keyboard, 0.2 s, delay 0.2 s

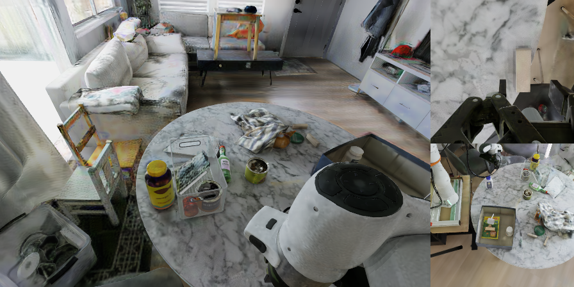R 141 496 128, -1 100 0, 4 0 -100, 53. Camera 601, 3 63 77, 100 -5 0

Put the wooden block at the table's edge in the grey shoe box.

> a4 f4 s3 q1
